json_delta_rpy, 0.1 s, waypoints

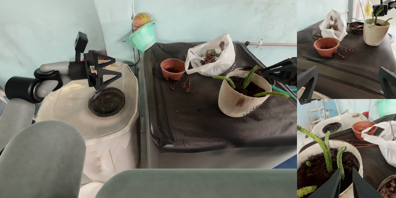R 497 -357 161, 30 92 -23, 94 -33 -11, 17. L 480 174 195, 36 -92 -14, -93 -37 0, 89. Base. Camera 62 59 472, 70 1 -72, 0 -100 -1

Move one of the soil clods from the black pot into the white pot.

{"right": {"position": {"x": 16.5, "y": -13.9, "z": 8.1}, "rotation": {"roll": -6.5, "pitch": 2.6, "yaw": -4.5}, "grip": 0.20}, "left": {"position": {"x": 0.1, "y": 0.3, "z": 0.3}, "rotation": {"roll": -0.1, "pitch": 0.1, "yaw": -0.1}}, "base": {"forward": 0.0, "left": 0.0, "turn_left": 0.1}}
